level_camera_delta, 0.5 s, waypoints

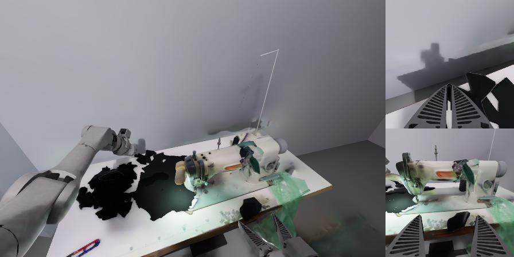R 224 562 278, -17 35 92, 98 0 18, 118. L -351 640 714, 2 78 62, 100 1 -5, 8. Base. Camera 667, 0 54 84, 100 0 0

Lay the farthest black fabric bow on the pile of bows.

R500500500500500500502 L507447498499500500492 B500500500
